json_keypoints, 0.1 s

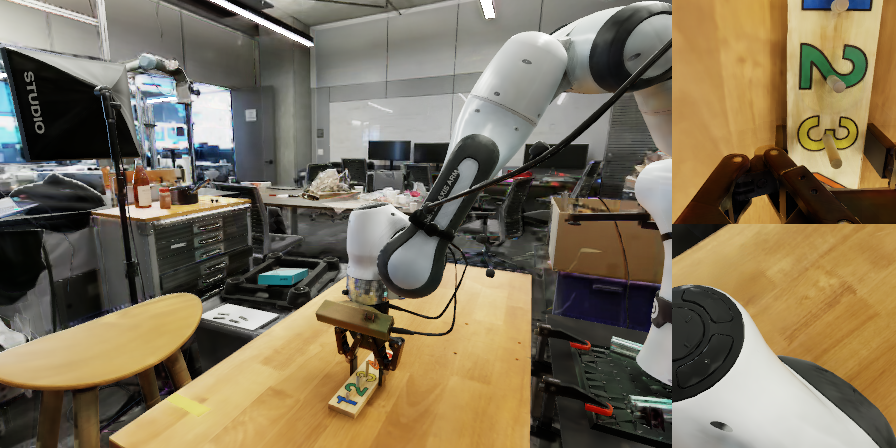R 526 234 11, 0 0 -100, 100 0 0, 55. Camera 264 823 453, 48 -85 -20, -87 -49 0
{"arm": {"points": [526.3, 233.7, 131.1, 488.9, 233.8, 11.1, 563.5, 233.9, 11.0]}}

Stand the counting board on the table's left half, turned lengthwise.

{"arm": {"points": [526.5, 233.8, 131.2, 505.6, 233.9, 11.2, 546.9, 234.0, 11.1]}}
